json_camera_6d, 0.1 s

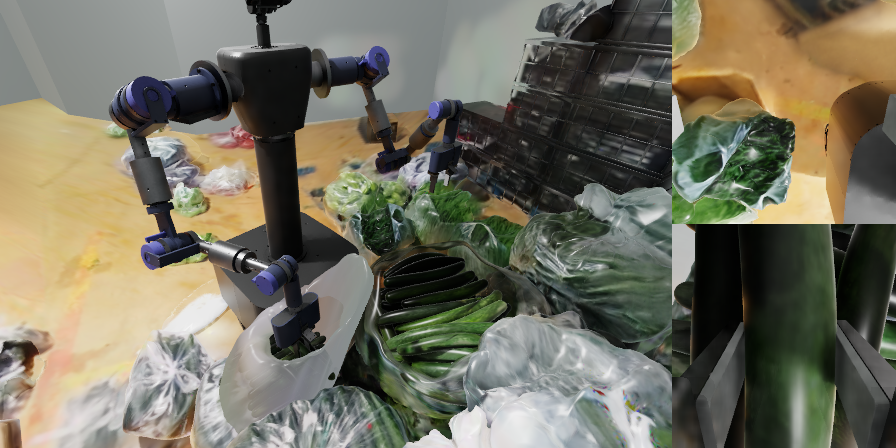R -100 387 991, 9 90 43, -64 38 -67, 34. L 421 -154 1329, -1 83 56, -77 35 -54, 90. Camera 1411, 0 -83 -56
{"right": {"position": [-0.100, 0.387, 0.991], "rotation": [0.765, 0.219, -0.606, -0.638, 0.382, -0.668], "gripper": 0.034}, "left": {"position": [0.421, -0.154, 1.329], "rotation": [0.643, 0.431, -0.633, -0.765, 0.352, -0.538], "gripper": 0.090}}

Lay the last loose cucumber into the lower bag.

{"right": {"position": [-0.103, 0.395, 0.998], "rotation": [0.761, 0.216, -0.611, -0.642, 0.384, -0.664], "gripper": 0.000}, "left": {"position": [0.421, -0.154, 1.329], "rotation": [0.642, 0.431, -0.634, -0.767, 0.350, -0.538], "gripper": 0.090}}
